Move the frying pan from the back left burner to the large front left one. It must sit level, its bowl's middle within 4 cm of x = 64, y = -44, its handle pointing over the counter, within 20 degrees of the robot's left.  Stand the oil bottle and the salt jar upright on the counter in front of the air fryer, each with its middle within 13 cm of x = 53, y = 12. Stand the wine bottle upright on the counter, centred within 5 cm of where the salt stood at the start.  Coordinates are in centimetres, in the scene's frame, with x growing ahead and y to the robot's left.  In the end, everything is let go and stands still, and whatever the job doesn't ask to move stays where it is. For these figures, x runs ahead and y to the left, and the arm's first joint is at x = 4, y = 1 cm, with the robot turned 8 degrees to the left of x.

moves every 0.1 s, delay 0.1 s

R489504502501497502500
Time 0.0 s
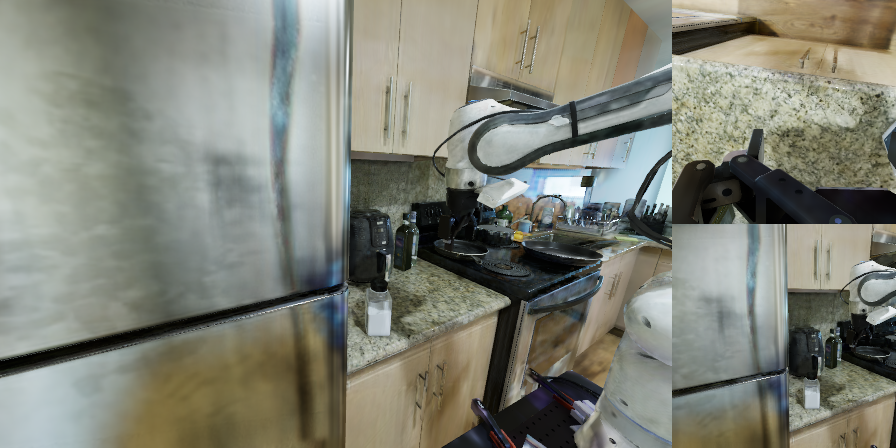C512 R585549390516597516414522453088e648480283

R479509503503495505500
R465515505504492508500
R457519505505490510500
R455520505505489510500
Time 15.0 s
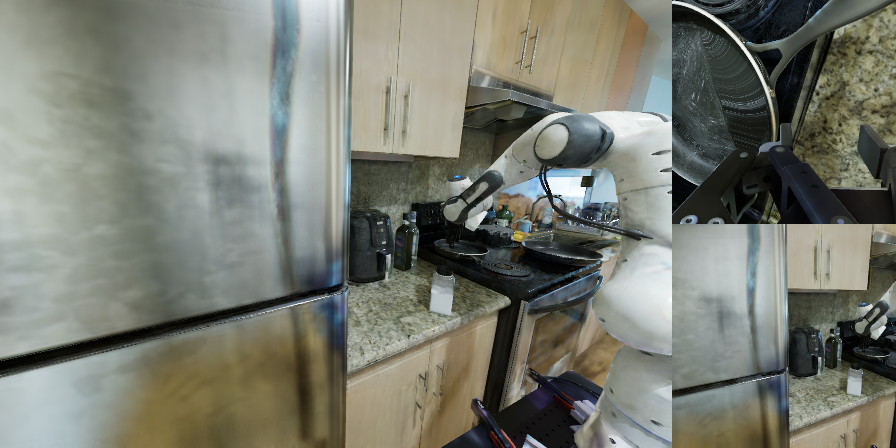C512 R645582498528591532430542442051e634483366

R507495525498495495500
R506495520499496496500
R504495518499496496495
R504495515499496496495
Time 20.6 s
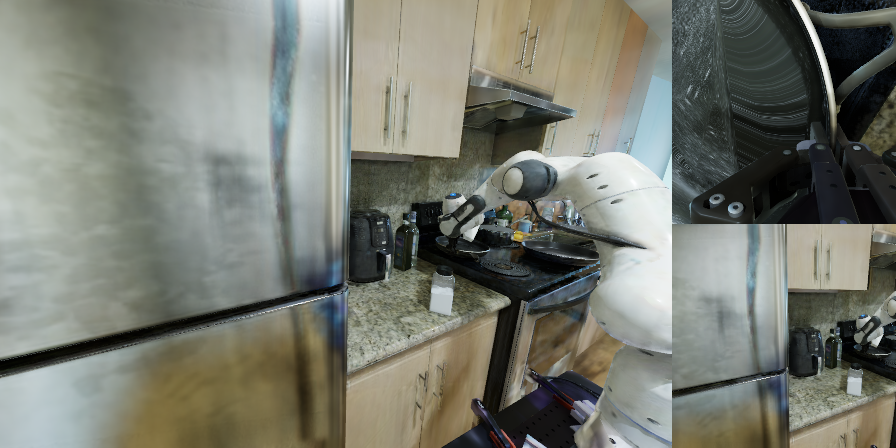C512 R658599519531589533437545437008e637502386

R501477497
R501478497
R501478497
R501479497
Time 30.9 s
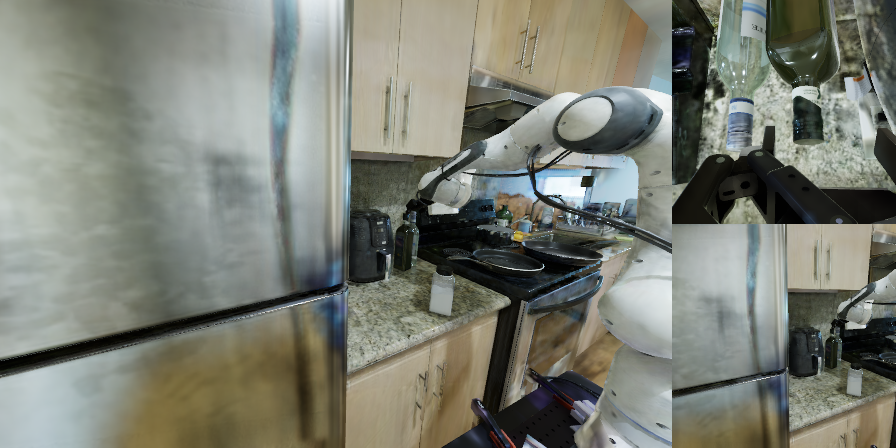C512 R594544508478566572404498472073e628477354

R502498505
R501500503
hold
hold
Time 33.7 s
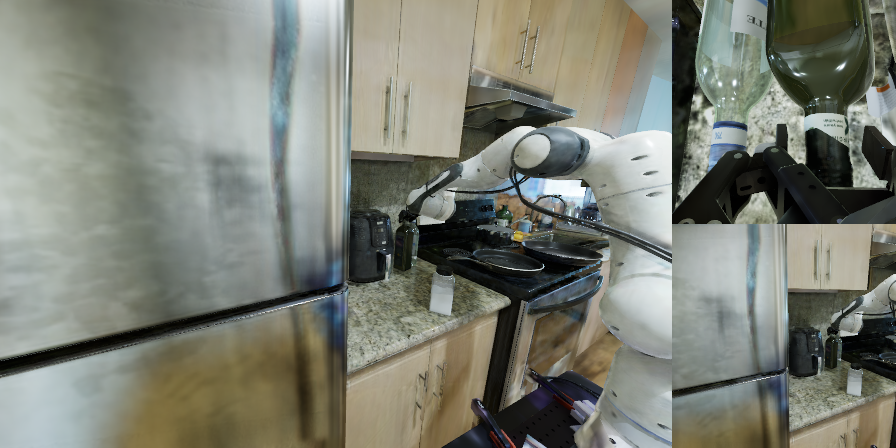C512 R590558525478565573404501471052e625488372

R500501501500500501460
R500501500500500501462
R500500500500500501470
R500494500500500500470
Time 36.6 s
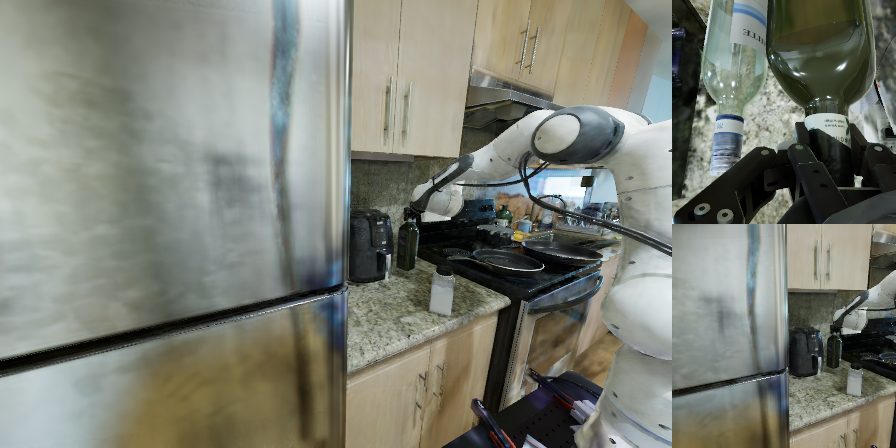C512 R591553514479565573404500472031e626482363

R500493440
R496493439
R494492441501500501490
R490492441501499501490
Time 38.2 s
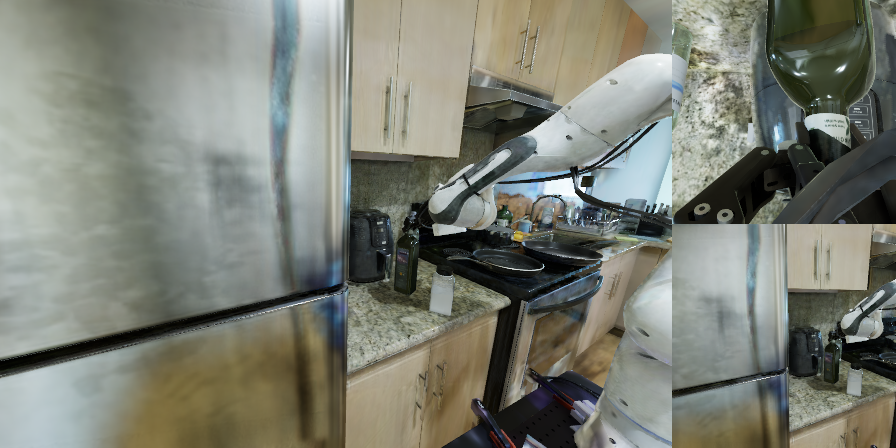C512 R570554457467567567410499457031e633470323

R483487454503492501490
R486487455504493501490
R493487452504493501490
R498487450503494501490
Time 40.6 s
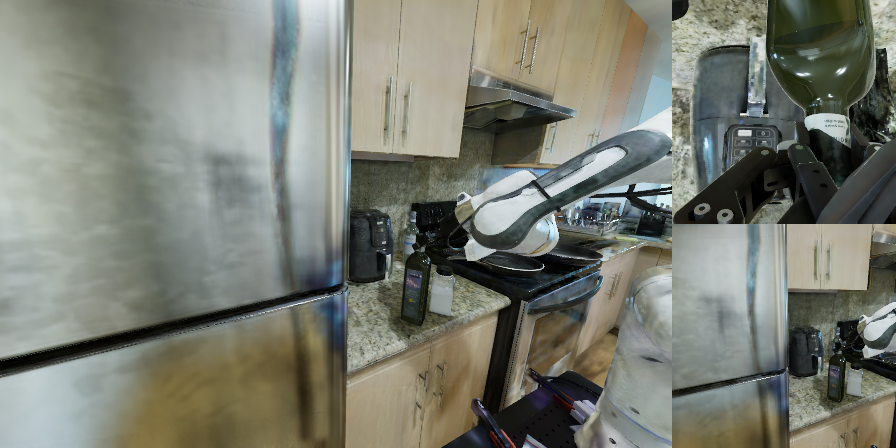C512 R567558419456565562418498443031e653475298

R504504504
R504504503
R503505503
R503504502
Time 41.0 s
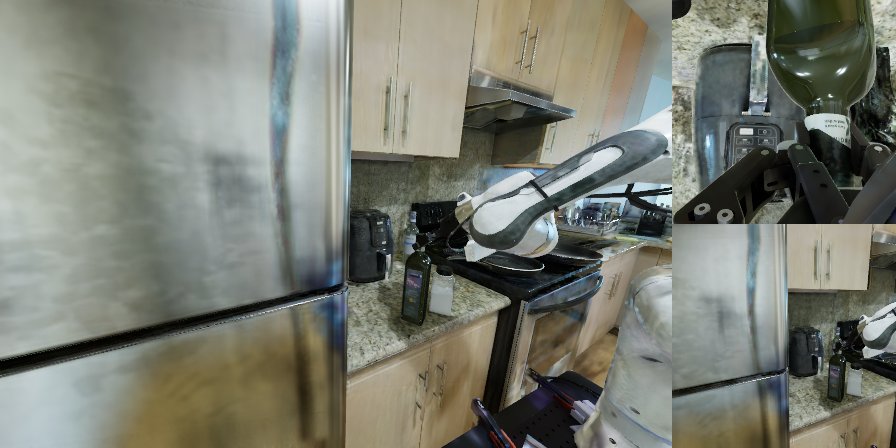C512 R567558419456564563418499443031e652475299

R502504501
R501504500
R501504500
R501504500
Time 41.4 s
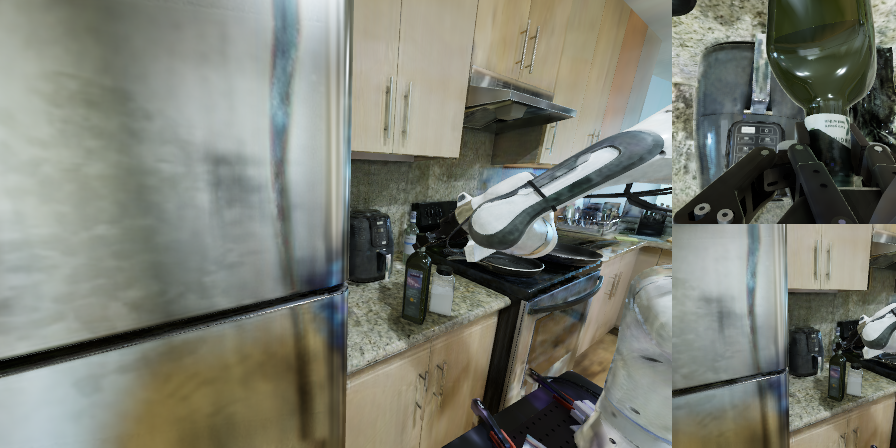C512 R567558420456564563418500443031e652474299

R501504500499500500540
R501504499499500500540
R501504499499500500540
R500503499499500500533
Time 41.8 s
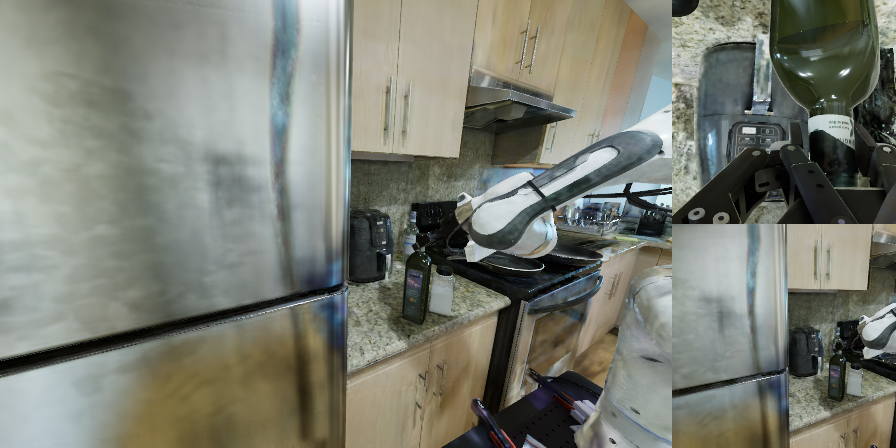C512 R568559420456564563418500443044e652474300

R503496492500500500524
R507488486500499500516
R517474472500500500507
R528463460
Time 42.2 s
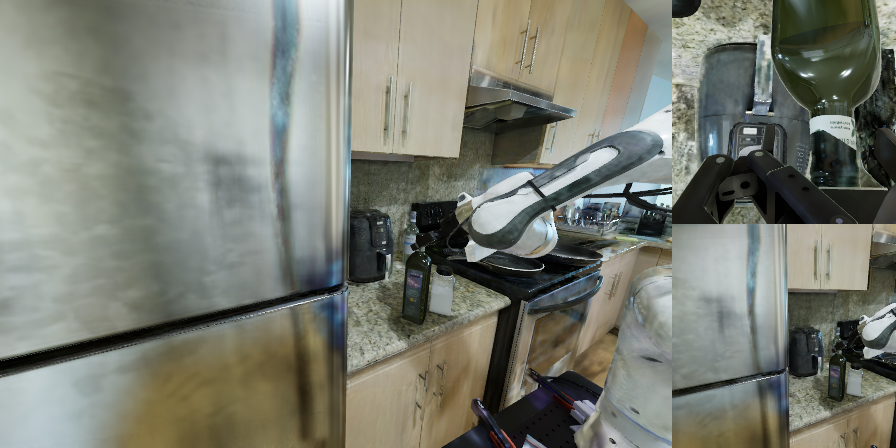C512 R568558420457564563418500443073e652476296

R541463466500504500500
R553469475501508501500
R555481485502510500500
R555494498501512499500
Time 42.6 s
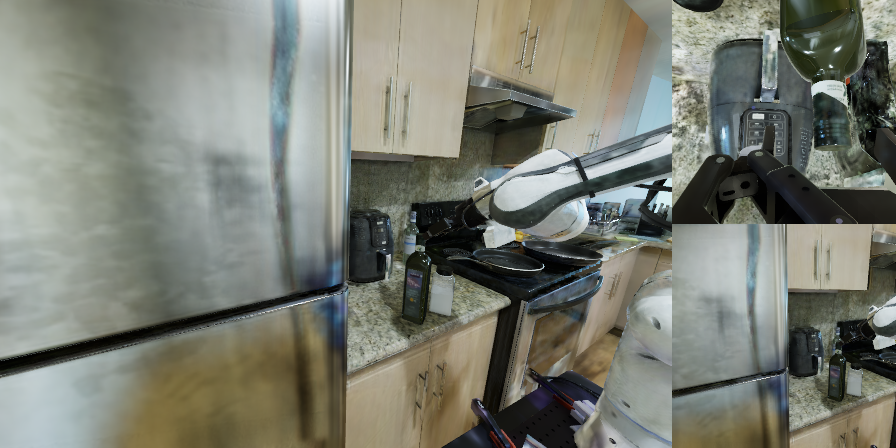C512 R576547414457564564416498446073e654487275

R552501508501514498500
R549505514500514498500
R545507521499514498500
R541506526498514498500
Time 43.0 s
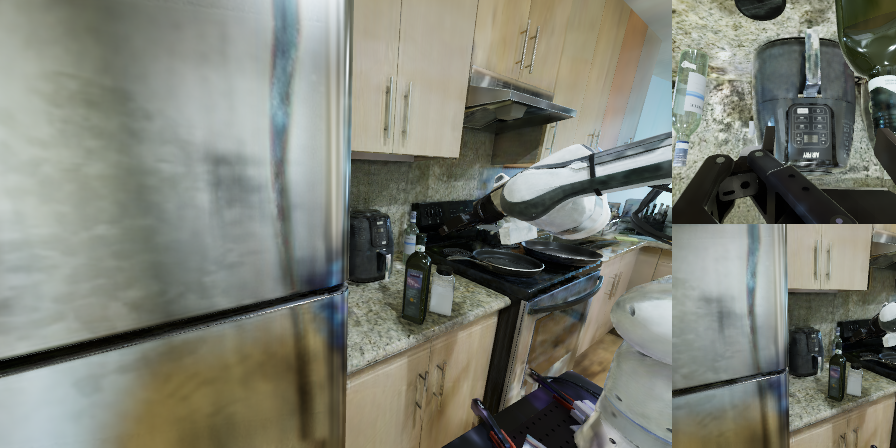C512 R591545417466563570410499457073e647495264

R538505530498513498500
R531502538499512498500
R525501545499510499500
R520501549499509499500
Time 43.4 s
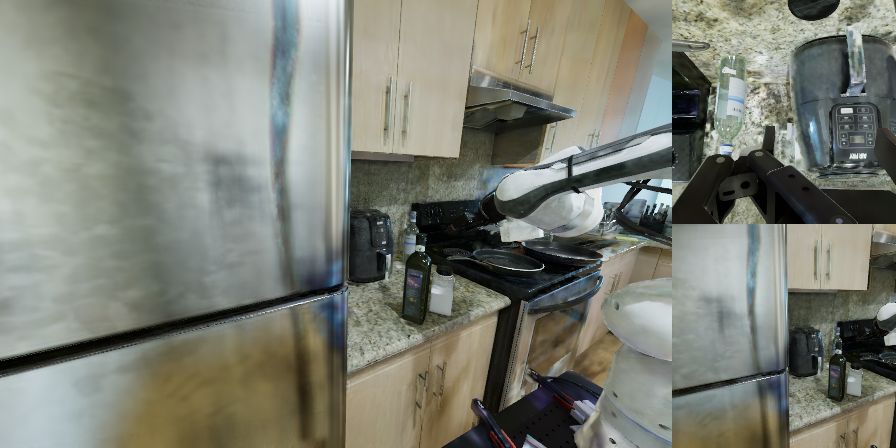C512 R601545424475563574405500468073e640491268

R514501553498507499500e477458562
R510501556498506499500e478461566
R507500556498505499500
R505500557498505499500
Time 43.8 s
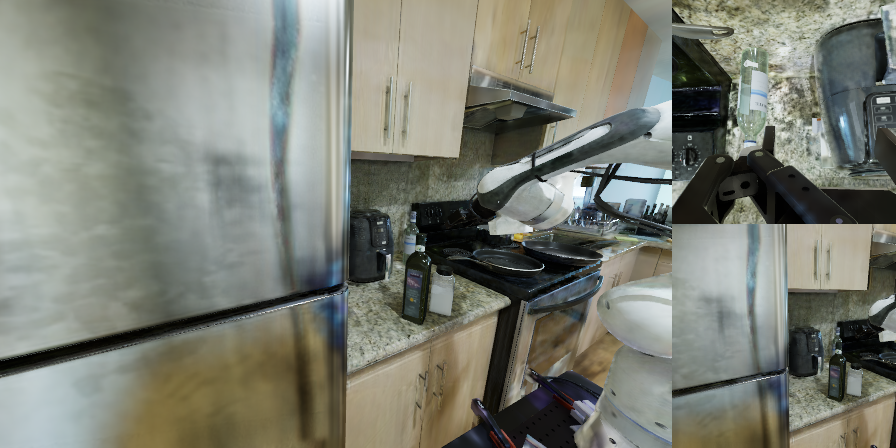C512 R606544437480563575403500475073e635480282

R504500557499504499500
R503499556499504499500
R502499555499503499500
R502499556499503499500
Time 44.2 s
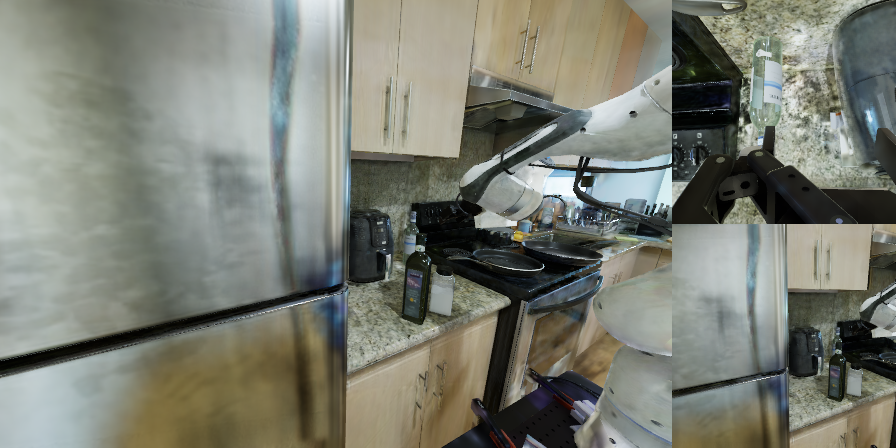C512 R608544452483564575402500479073e631473299

R501499555
R500499555500502499500
R499499555
R498499554500502500500
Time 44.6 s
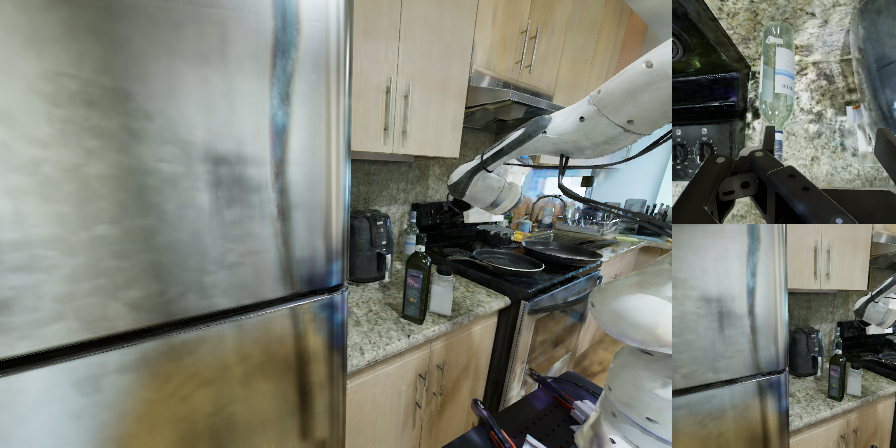C512 R610543467486565575402501481073e629471314

R497499555
R496499555500503502500
R495499554500503502500
R495500554500502502500
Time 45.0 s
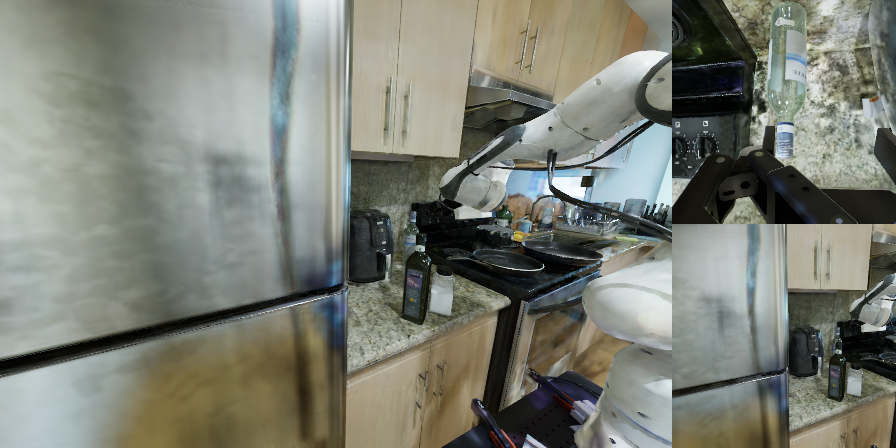C512 R611543482487565575402502482073e629471328

R494501554500502503500
R494500553500502503500
R493501553500501503500
R493501553500501503500
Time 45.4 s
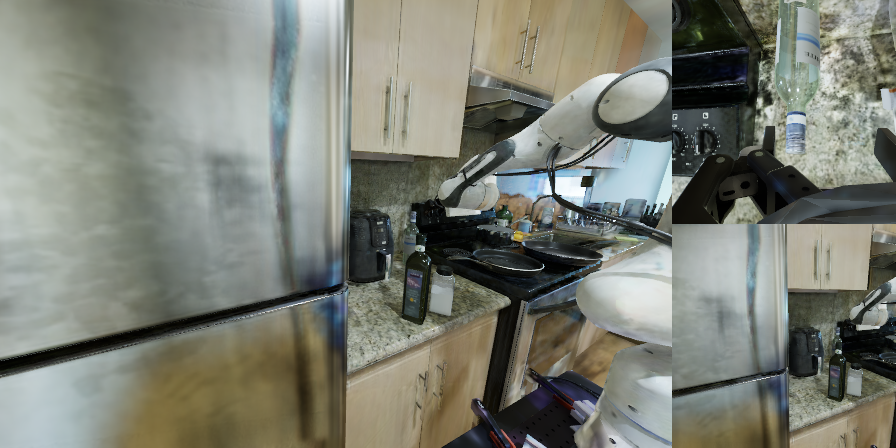C512 R611543496489565575402503483073e632473342

R493502552500501503500
R493501538499501503500
R491502533498501502500
R490501528
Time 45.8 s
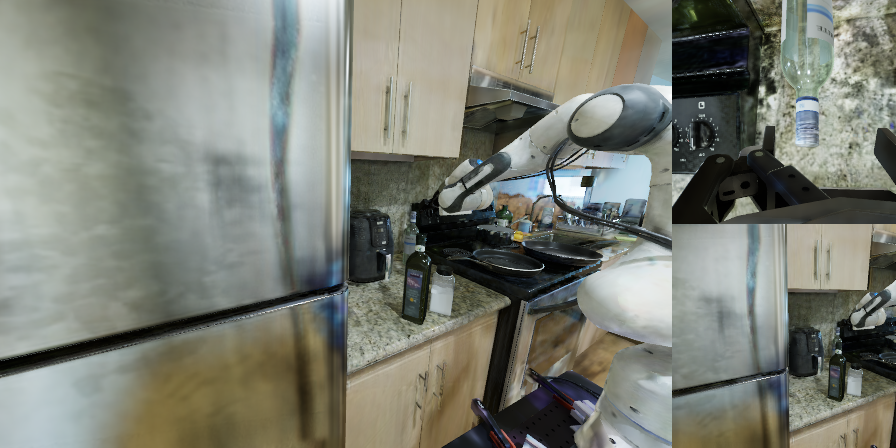C512 R611544510488563576402502483073e637477354

R491500524
R492500522
R493500519
R494500516
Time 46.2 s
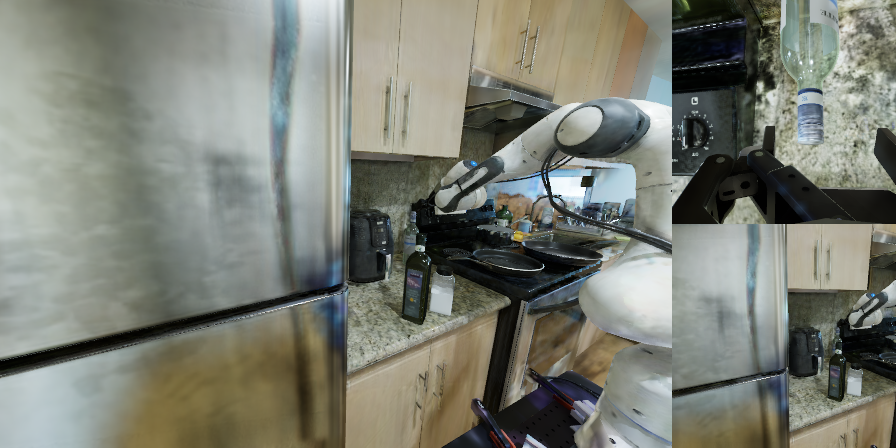C512 R610544517487563576402501482073e638480361

R494500513
R495500511
R495500510
R495500510
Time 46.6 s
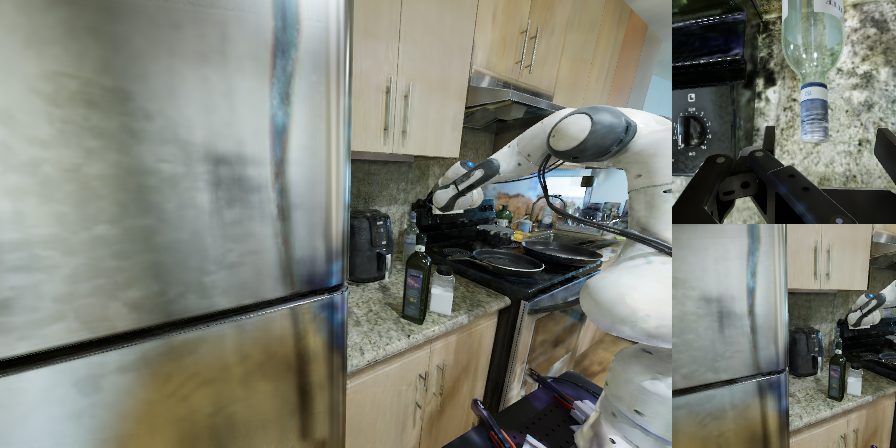C512 R610545521487563576402501482073e638482364

R495499509
R494499506
R495499503
R495499500
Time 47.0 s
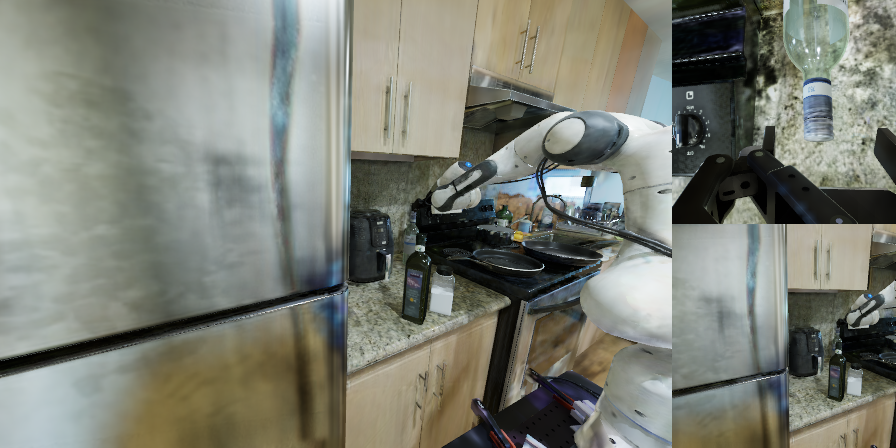C512 R610545524487563576402501482073e638483366

R495499499
R495499498
R495499498
R496499498
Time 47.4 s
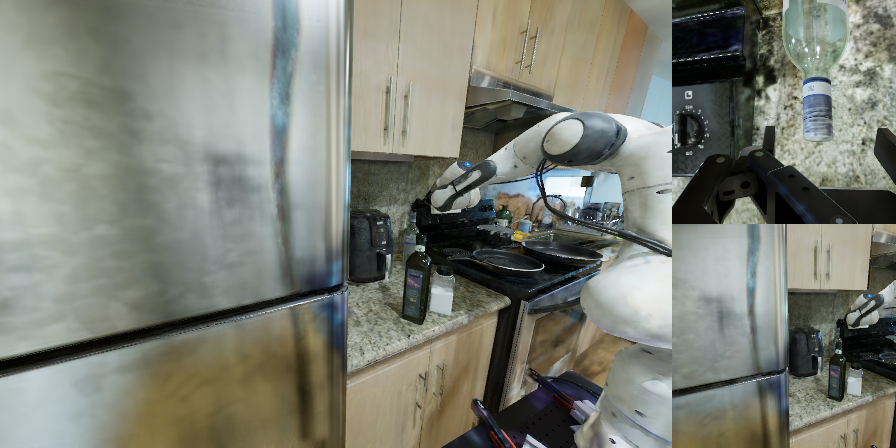C512 R610545524487564576402501482073e638484367

R498499498
hold
R501500498
R501500498
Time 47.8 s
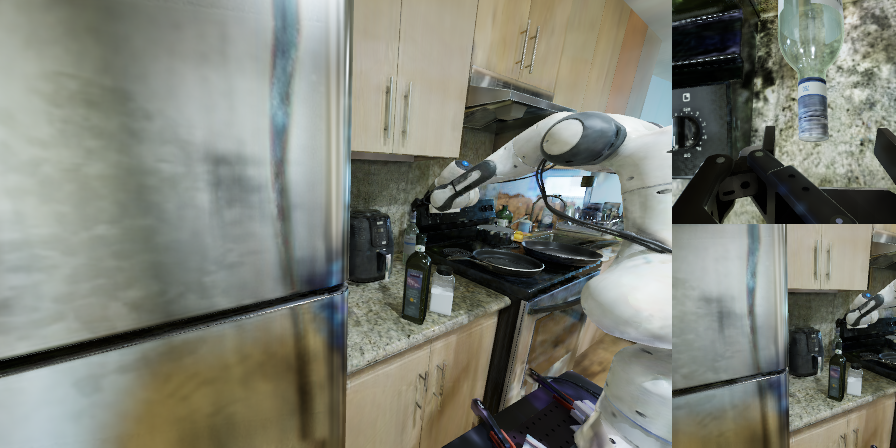C512 R609545524488565575401500483073e638484367

R501499498
R500499498
R500499498
R500499498
R500499498
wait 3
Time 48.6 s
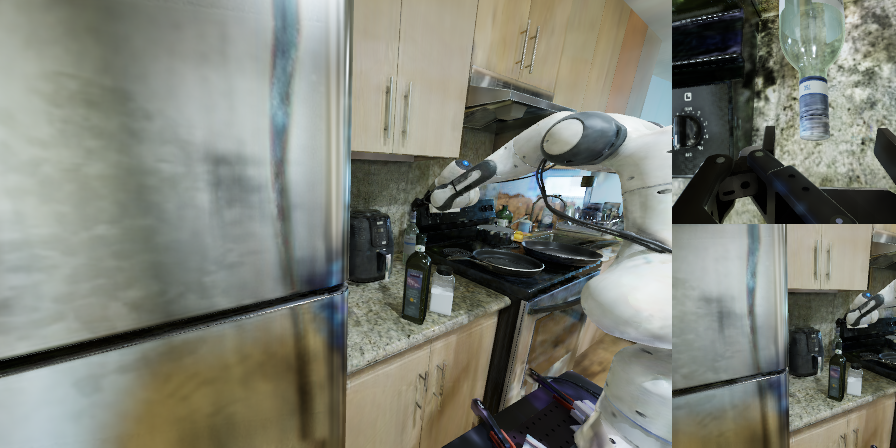C512 R609544524488565575401500484073e638484367

R500501498
R500502499
R500502499
hold
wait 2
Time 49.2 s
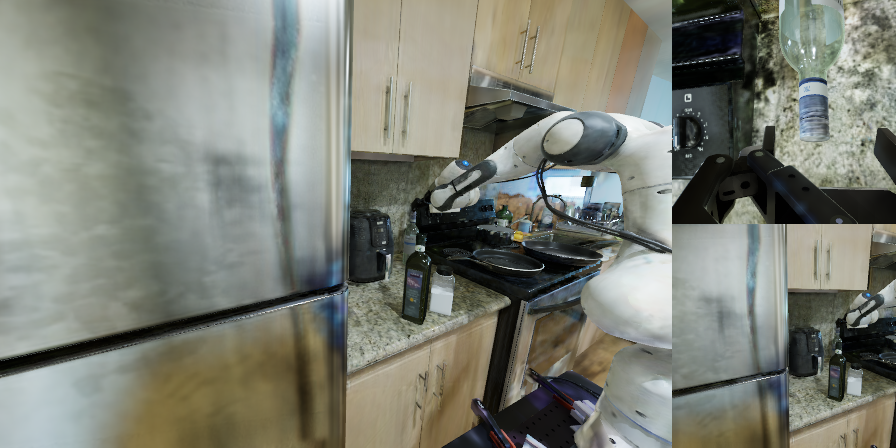C512 R609545524488565575401500484073e638484367

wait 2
R499507508
R497514516
R495522525
R493527534
R492527539502499501494
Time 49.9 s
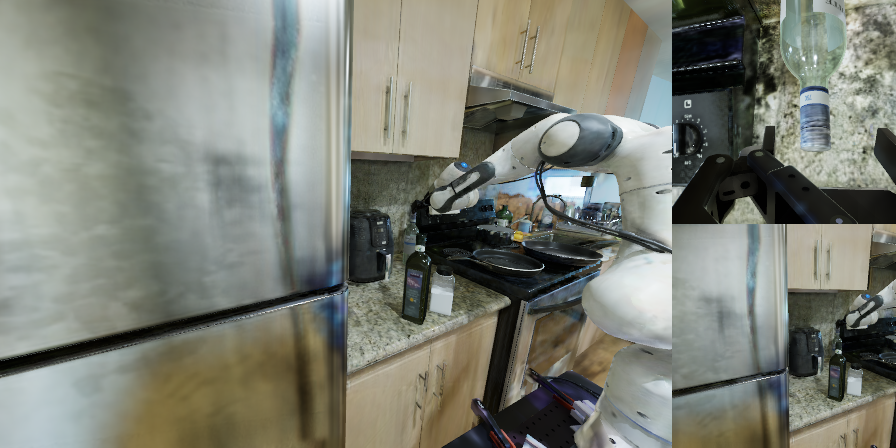C512 R609548525488566574401501484073e637485369

R492525542502499502494
R493521540503499502492
R494517537503500501500
R495514533503500500495
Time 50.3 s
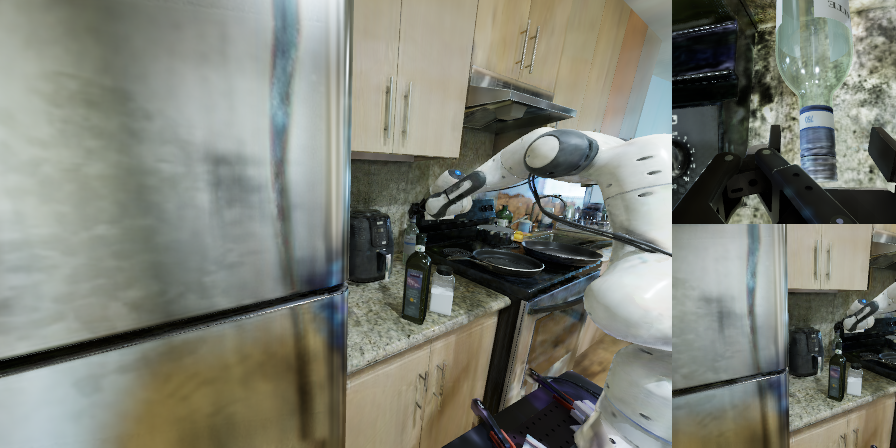C512 R607555532488566574401500483064e637490376

R495511530503500500500
R496507524
R497504519
R499503515
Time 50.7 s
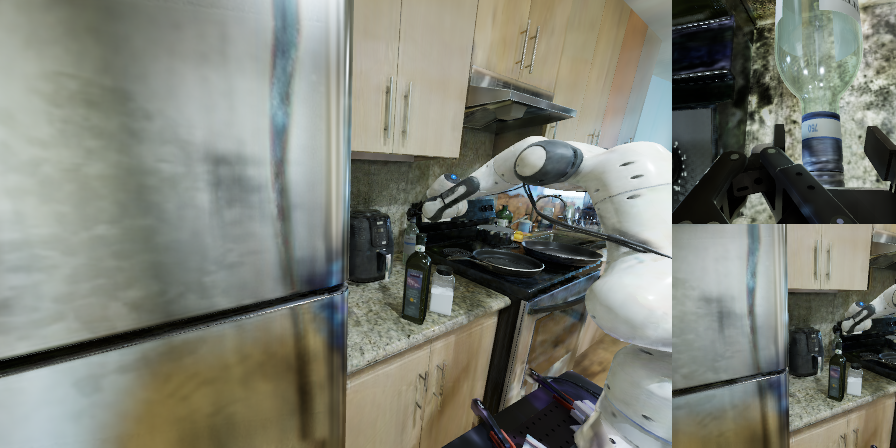C512 R606558536488566574401500483060e636495380

R499502513
R499502512502500501460
R499502511502500501460
R499503510501500501460
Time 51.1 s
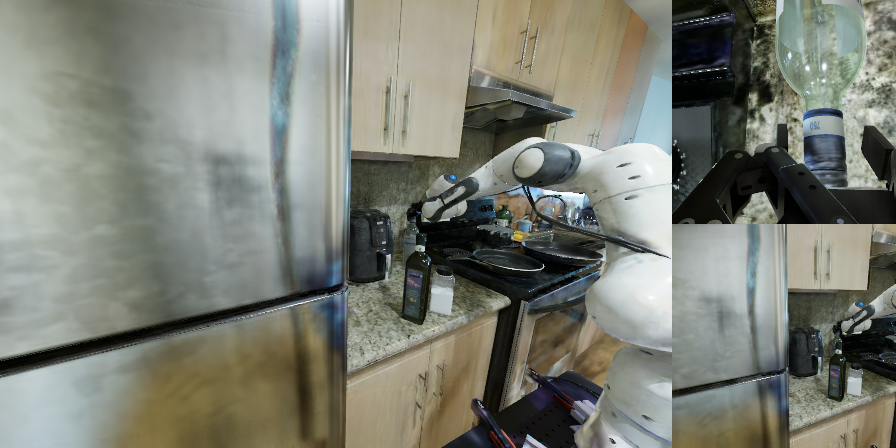C512 R606558538488565575401501483052e636496381

R498502508501500501460
R498501505501500501463
R498500502501500501470
R499493500500500501470
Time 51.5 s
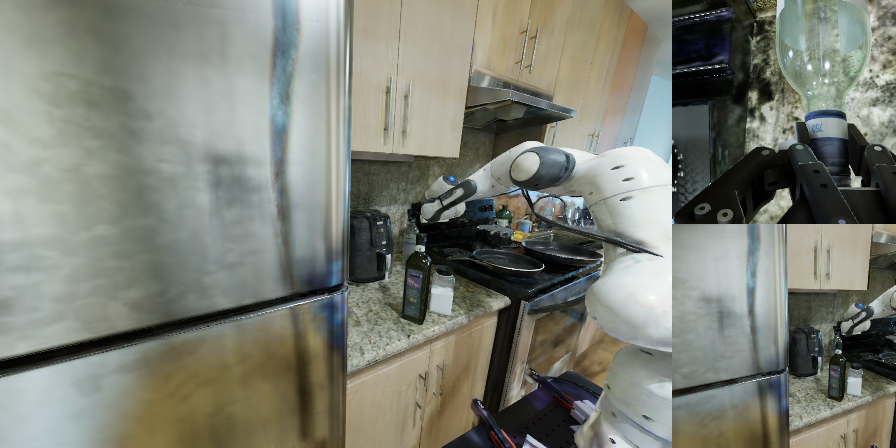C512 R606559540488565575401500483030e636498383

R499487499500500500470
R499476499
R499465499
R499455499
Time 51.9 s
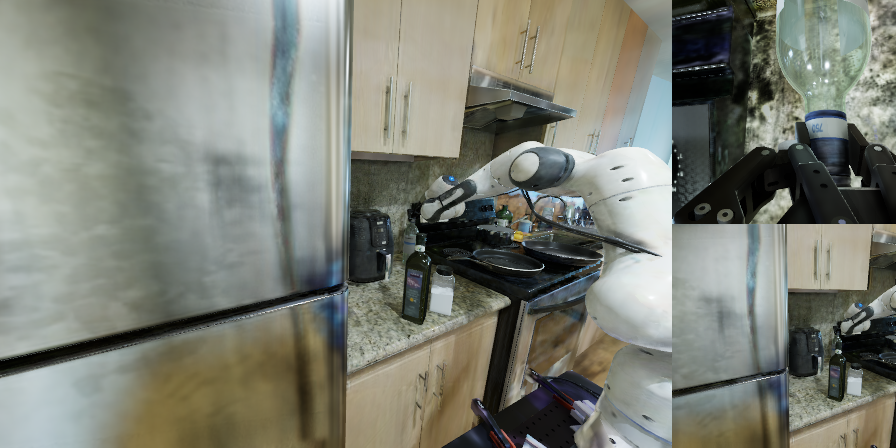C512 R606559540488565575401500483030e636498383

R500447498
R501453497
R502462495
R502472493
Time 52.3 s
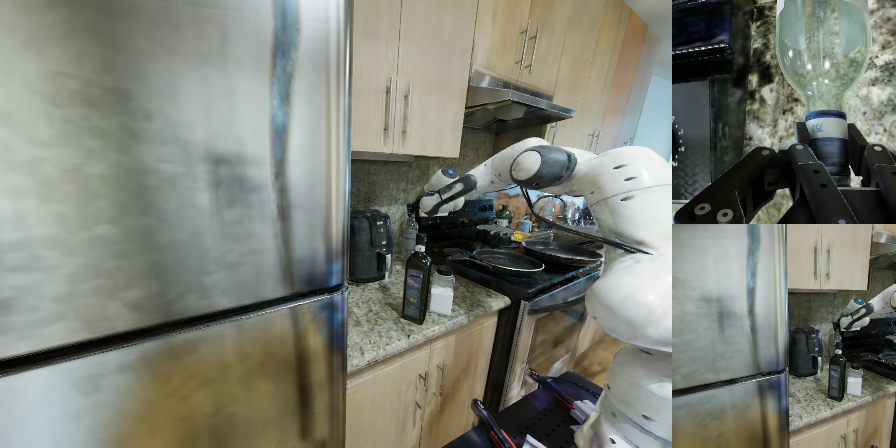C512 R606551542488565575401500484030e636497382

R501478493
R501480493
R501482493
R501486494
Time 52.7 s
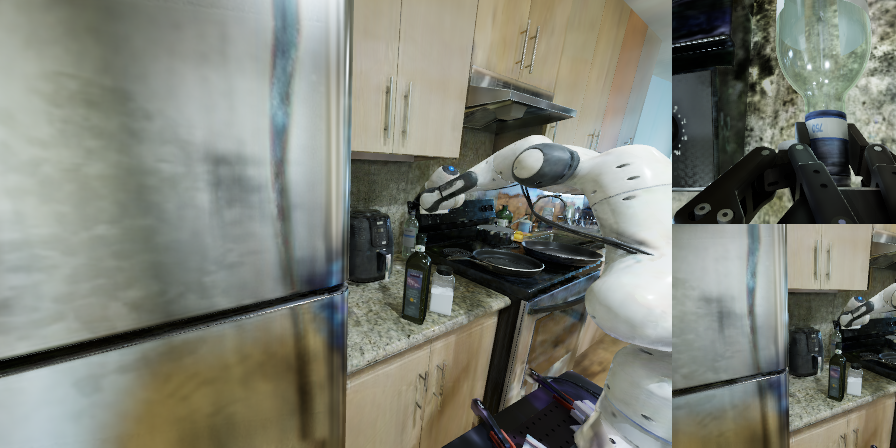C512 R606548541488565575401500484030e636496381

R501493495
R501500496
R500505497
R500506499
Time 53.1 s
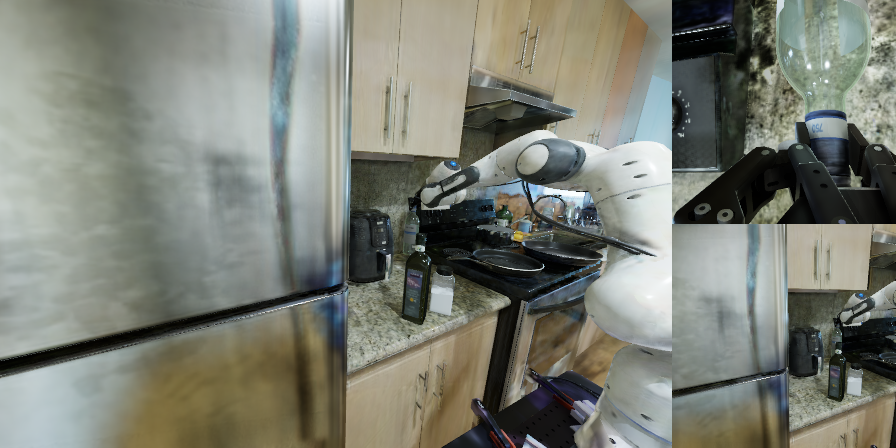C512 R606544540488565575401500483030e636494380

R500503500
hold
R500497502
R500497502
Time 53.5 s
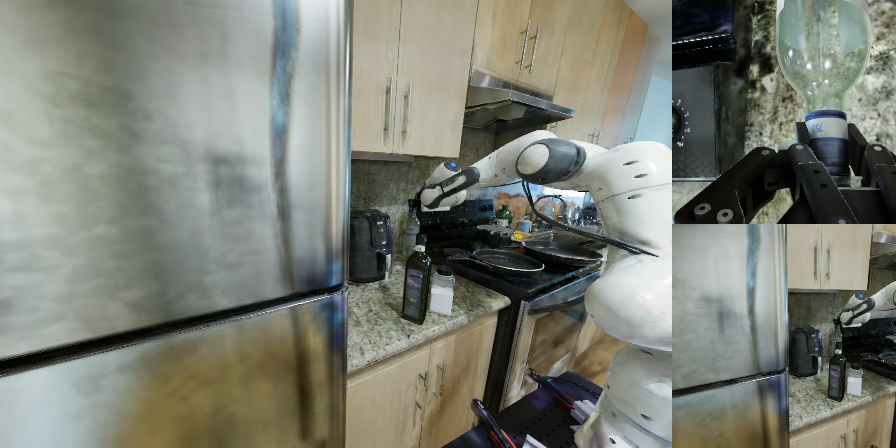C512 R606546539488565575401500483030e636494379

R500497502
R497497491
R494498480501499501490
R491500465
R489501453500498500490
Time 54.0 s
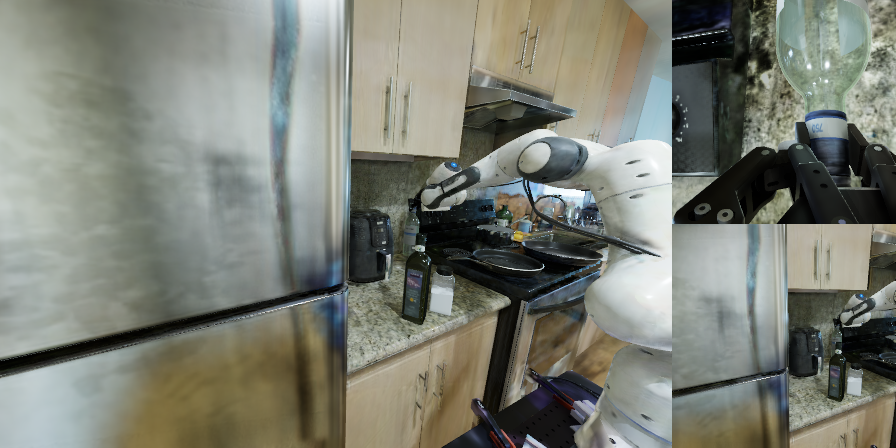C512 R605545538487564576402500483030e636492378

R488501447
R489501443
R490501441499499501490
R490501442
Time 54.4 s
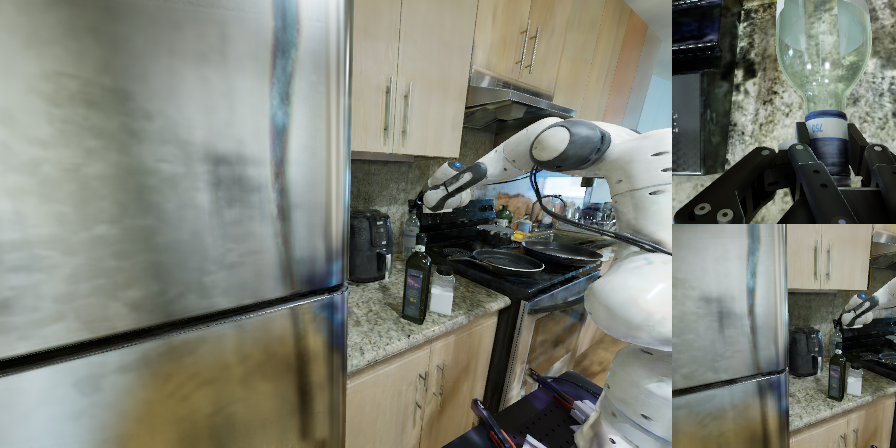C512 R601545526485564576402501479030e635485369

R489501442499500501490
R489501442499499500490
R490500444
R489498444499499501490
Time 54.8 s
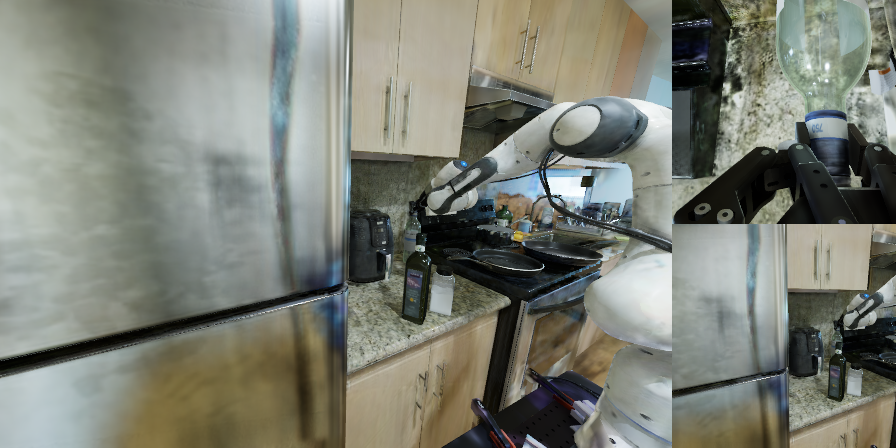C512 R597545511483564575403501477030e634479358

R489497445
R489497447500498500490
R489497448501497500490
R488496448501496500490
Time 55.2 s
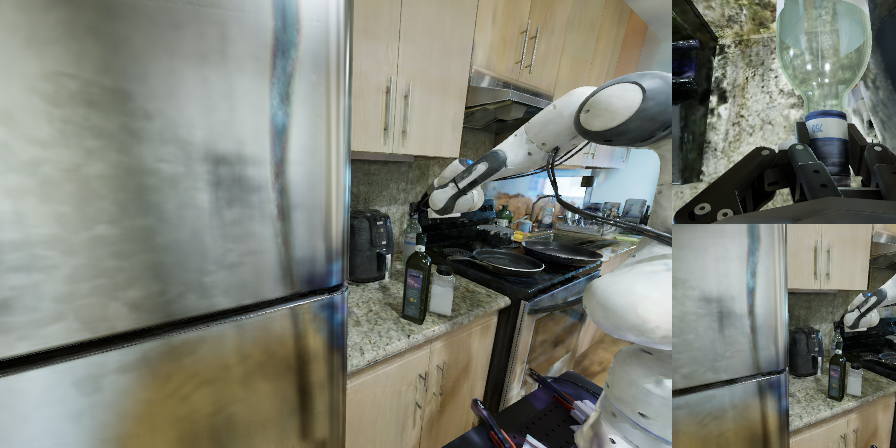C512 R592546497481565574403499475030e631474347

R487495450501496499490
R483494450501495499490
R481493451502495499490
R481492453502495499490
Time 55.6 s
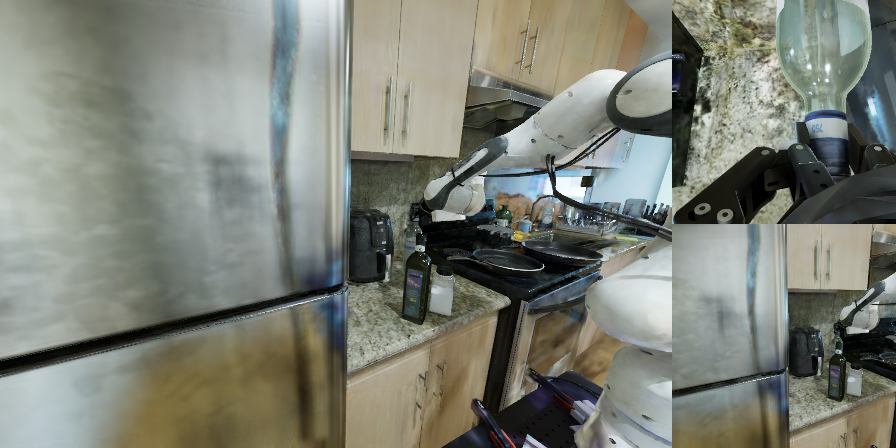C512 R587547483477565572404499471030e628471335

R479492455502494500490
R478492457501493500490
R476492459501493500490
R472491461501492500490
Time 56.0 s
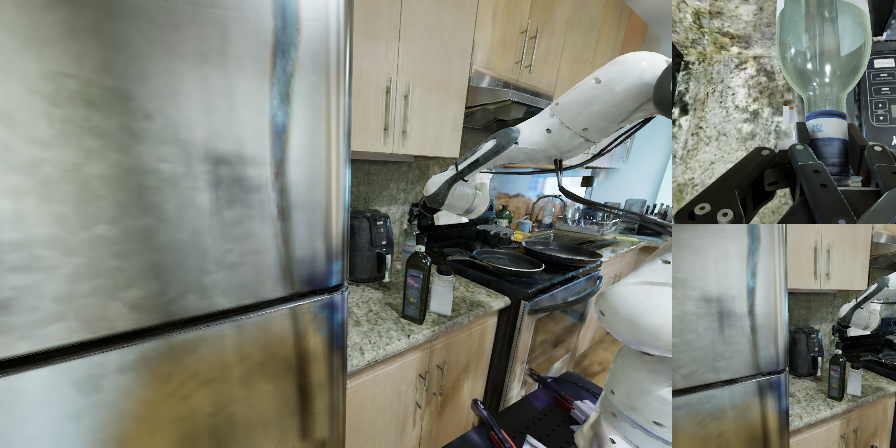C512 R580547469473565571406500465030e628470325

R468492463501492501490
R467492465501491501490
R463492468501491501490
R461491471501491501490
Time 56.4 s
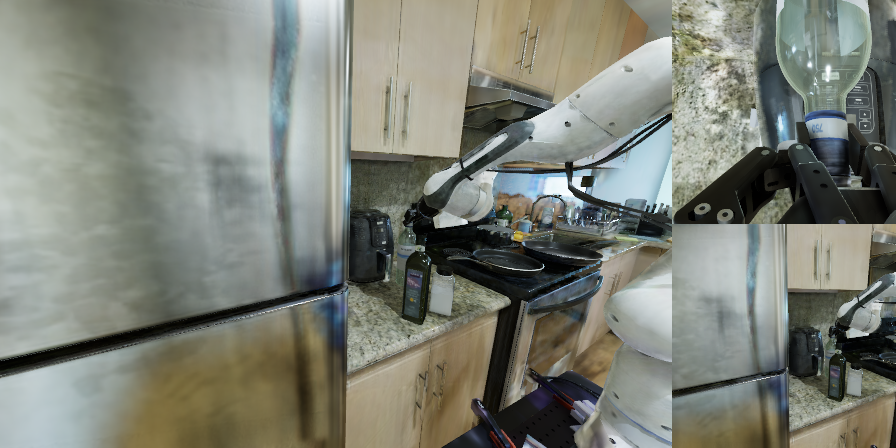C512 R570547458468565569410500457030e630470318

R460491475501491501490
R457491476501490501490
R455492477501490501490
R454492477501490501490
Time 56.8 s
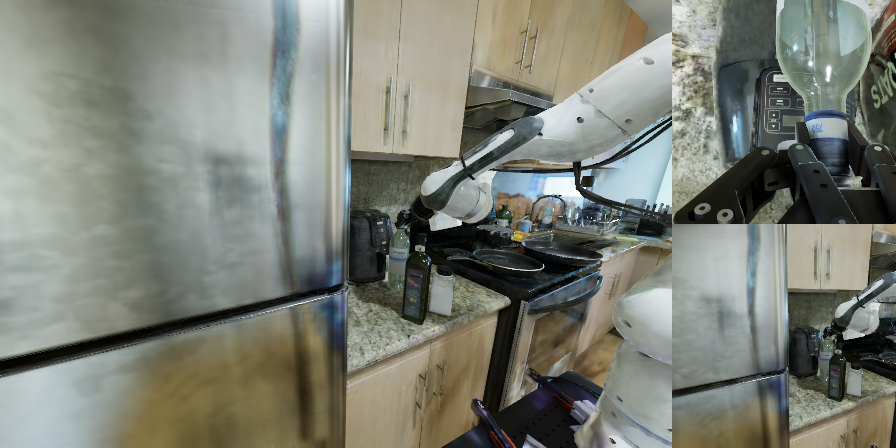C512 R559547450462565566414501449030e631470316

R455492475501490501490
R456491473500490501490
R458491472500490501490
R462491467500490501490
